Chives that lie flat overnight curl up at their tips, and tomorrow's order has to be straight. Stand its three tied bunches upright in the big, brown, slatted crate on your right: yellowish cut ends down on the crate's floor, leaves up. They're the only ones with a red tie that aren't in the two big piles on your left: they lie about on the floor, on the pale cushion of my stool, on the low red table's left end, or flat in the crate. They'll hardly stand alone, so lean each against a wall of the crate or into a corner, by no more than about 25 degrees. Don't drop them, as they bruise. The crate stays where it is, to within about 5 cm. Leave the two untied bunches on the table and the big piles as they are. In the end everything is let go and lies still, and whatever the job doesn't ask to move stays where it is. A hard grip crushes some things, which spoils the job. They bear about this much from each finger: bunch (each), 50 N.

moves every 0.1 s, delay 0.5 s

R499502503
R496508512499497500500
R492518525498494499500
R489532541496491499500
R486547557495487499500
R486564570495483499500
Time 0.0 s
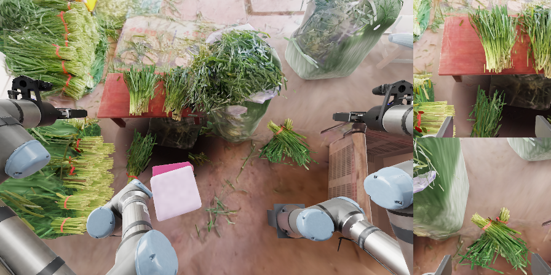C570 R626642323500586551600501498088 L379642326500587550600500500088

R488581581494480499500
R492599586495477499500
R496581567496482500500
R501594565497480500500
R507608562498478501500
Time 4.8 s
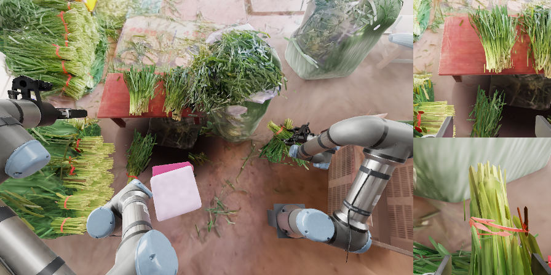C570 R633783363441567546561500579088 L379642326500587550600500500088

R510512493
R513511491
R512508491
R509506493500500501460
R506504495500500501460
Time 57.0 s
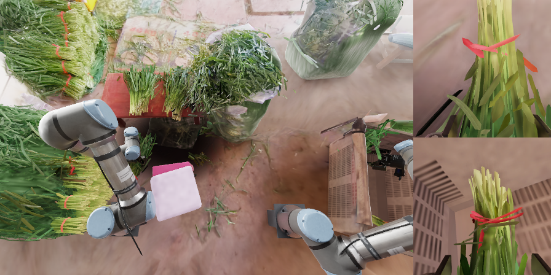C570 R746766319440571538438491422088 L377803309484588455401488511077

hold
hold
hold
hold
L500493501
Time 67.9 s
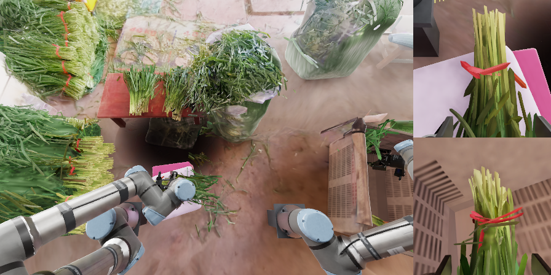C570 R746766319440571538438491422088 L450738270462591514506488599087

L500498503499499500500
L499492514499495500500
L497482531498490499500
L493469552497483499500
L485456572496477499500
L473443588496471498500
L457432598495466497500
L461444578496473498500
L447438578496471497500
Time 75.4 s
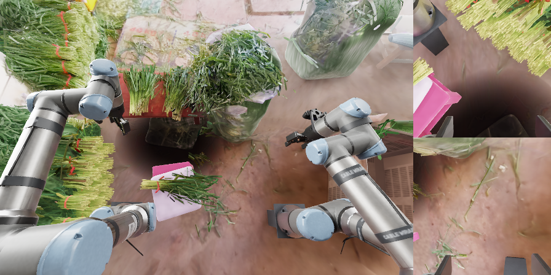C570 R600702310478597490597523504088 L400683327476594475427500568087

R495503496501496500500
R497502498
R498501499
hold
hold
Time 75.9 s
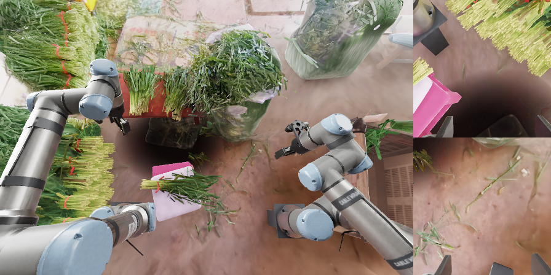C570 R591706302481598493593520530088 L400683327476594475427500568087

R494500503501498500500
R478499513502493500500
R452498527505486500500
R417497541508477501500
R378498549511468501500
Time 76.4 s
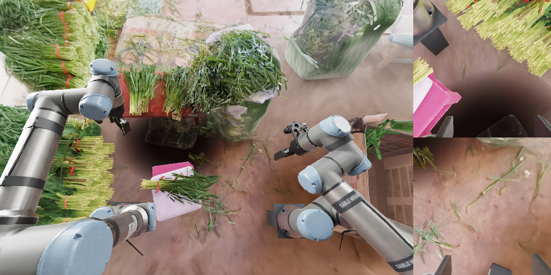C570 R590706301481598493593520532088 L400683327476594475427500568087

R394499539509473501500
R364504534511468502500
R396504522508476502500
R361510513510469503500
R391509506508476503500
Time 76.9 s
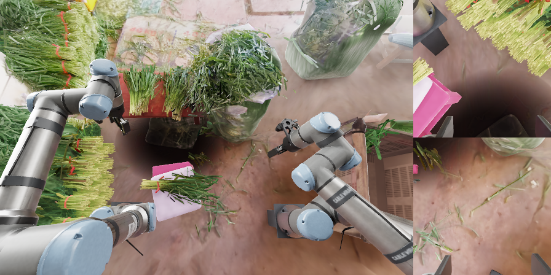C570 R573706310482598495585518549088 L400683327476594475427500568087

R353517492510469504500
R385515490508476504500
R349524470510469505500
R384520473508477504500
R354530450509471505500
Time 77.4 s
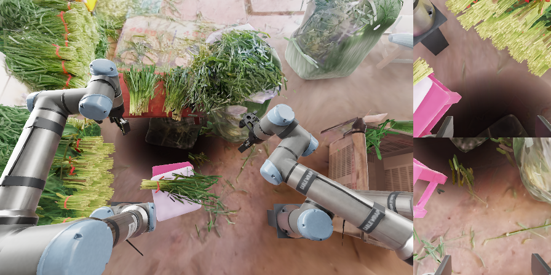C570 R540707316481598499569514571088 L400683327476594475427500568087

R389524457507478504500
R367533434508472506500
R400526446506479505500
R387534426507475506500
R416527442505482504500
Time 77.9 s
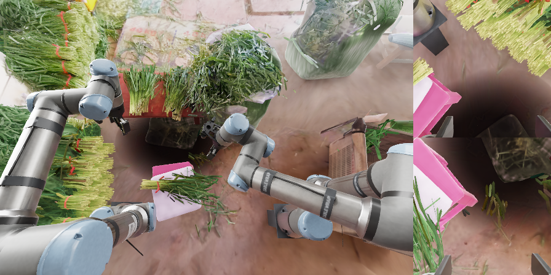C570 R501713310476597502545509589088 L400683327476594475427500568087

R410532427506480505500
R417532425505480505500
R430528432504483504500
R450521450503488503500
R470513469502493502500
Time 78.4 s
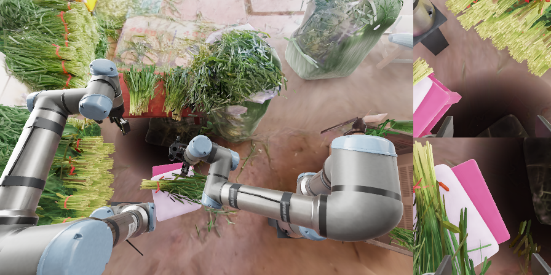C570 R464723290470595502519504598088 L400683327476594475427500568087

R484507484501496501500
R492503493
R496501497
R498500499
hold
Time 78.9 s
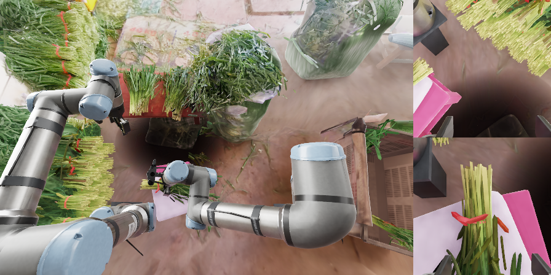C570 R446730273467594501503500600088 L400683327476594475427500568087

hold
hold
hold
R500506501500501505500
R500512501500501510500
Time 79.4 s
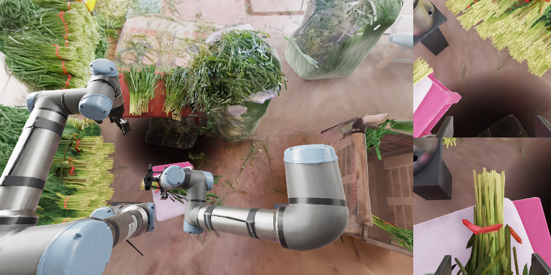C570 R444731271466594501502500600088 L400683327476594475427500568087

R501518500500501515500
R502521500501501517500
R503523499501501518500
R504523499501501518500
R503519499500500514500
R504519499500500513500
R505519499500500512500
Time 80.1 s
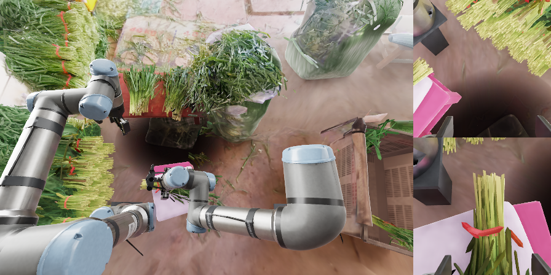C570 R444734271458591501502500600088 L400683327476594475427500568087

R506521499500500512500
R505517500500500510500
R508517500500501508500
R511516500500501507500
R514517500500501506500
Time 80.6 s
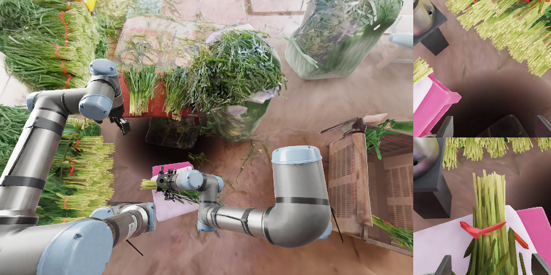C570 R444740271444583502503500600088 L400683327476594475427500568087

R512514500500500505500
R515511500500500503500
R517508499
R520506499
R518505499
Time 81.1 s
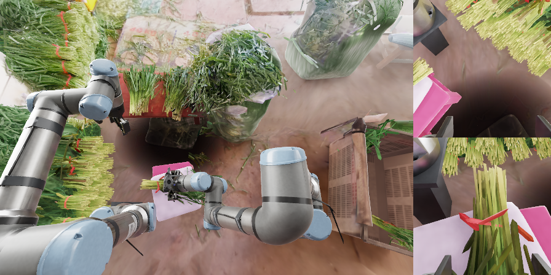C570 R446745271436577502503500600088 L400683327476594475427500568087

R513503500500500501460
R508502500500500501460
R505500500500500501460
R503501501
R502502501500500500460
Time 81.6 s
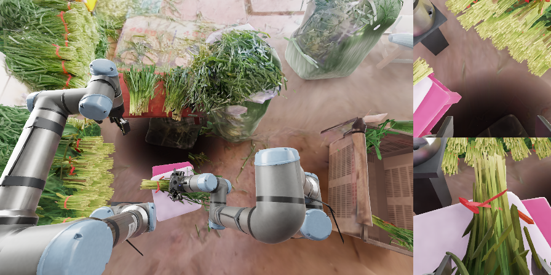C570 R451748270434575502503500600088 L400683327476594475427500568087

R502502501500500499460
R502502501500500499460
R501502501500500499460
R501501500
hold
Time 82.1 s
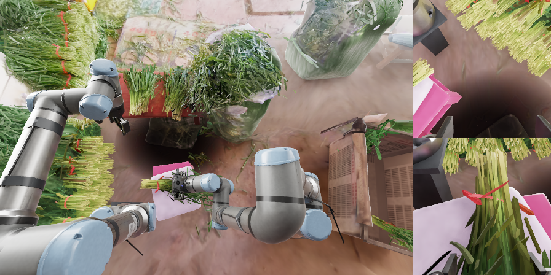C570 R452748270433574502503500600077 L400683327476594475427500568087

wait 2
R501494500
R501488500
R500486500
R500481500
R499477500
R498477500
R498475500
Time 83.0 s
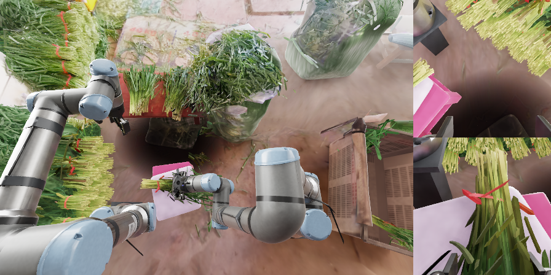C570 R453747270433575502503500600076 L400683327476594475427500568087

R498474500
R498476500
R498481500
R498486500
R498490500
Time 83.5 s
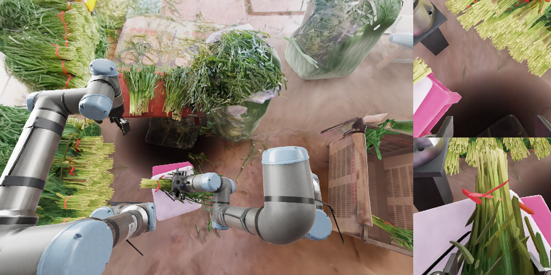C570 R453743270434575502503500600076 L400683327476594475427500568087

R498493500
R498495500
R498496500
R498498500
hold
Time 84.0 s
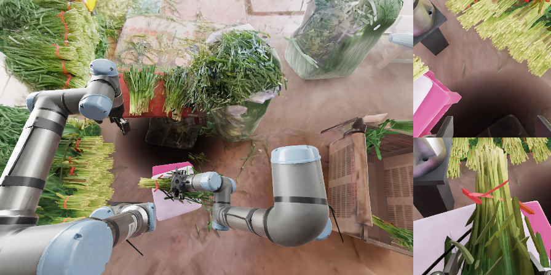C570 R453738270434575502503500600076 L400683327476594475427500568087

hold
hold
hold
R501502500
R501502500
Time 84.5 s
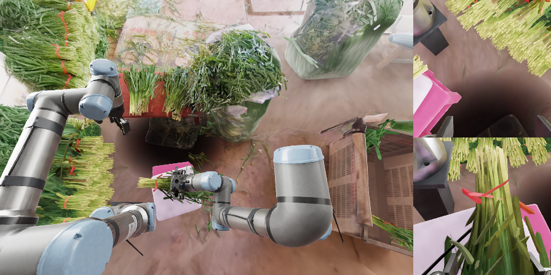C570 R453737270433575502503500600076 L400683327476594475427500568087

R501502500
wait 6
R502497503500501500490
R508492513500503499490
R517483528500505498490
R531471547499508497490
R547460564499511495490
R565450578498514494490
R585443587497517493490
R571454568497514494490
R587451569496516494490
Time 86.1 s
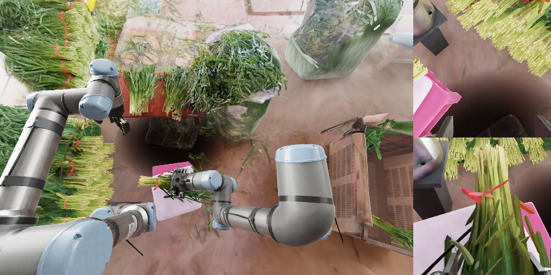C570 R457734276435576504507500600076 L400683327476594475427500568087

R604449568496518493490
R587459553496514495490
R607455553496517494490
R624454546494519494490
R602463535495515495490
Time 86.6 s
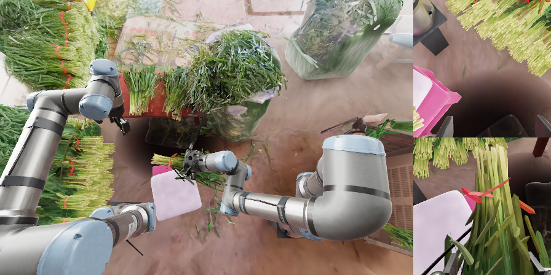C570 R478719299441580512522502597076 L400683327476594475427500568087

R620462528494518495490
R632464518493519494490
R607472511495516496490
R619473501494518495490
R624476490493519496490
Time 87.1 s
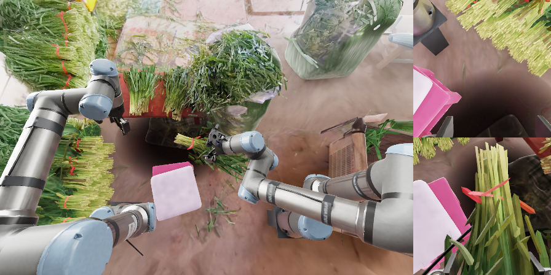C570 R507707315448584517538505592076 L400683327476594475427500568087

R599482488494515497490
R604485479493516497490
R603488470493516497490
R604491463493517497490
R599494458493517498490
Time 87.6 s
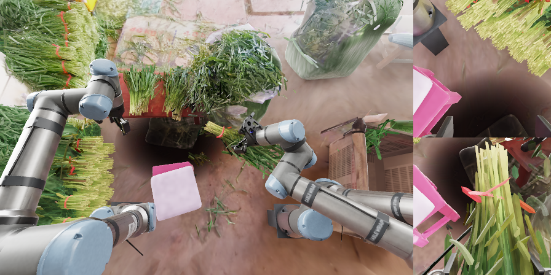C570 R546697319457588521556508582076 L400683327476594475427500568087

R586497457493516498490
R568499461494513499490
R549500469496509499490
R531500479497506500490
R517500488499503500490
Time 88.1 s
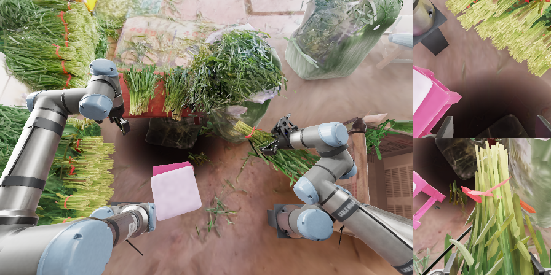C570 R577693311463591521570512571076 L400683327476594475427500568087

R509500493
R504500497
R502500498
hold
hold
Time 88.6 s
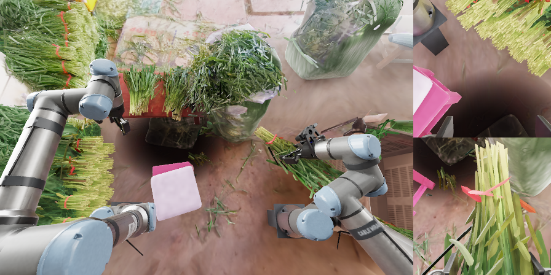C570 R591693302466592521576514563076 L400683327476594475427500568087

R503499501499501499490
R510496505499504498490
R523492511497508496490
R539486518496513494490
R557480523494518492490
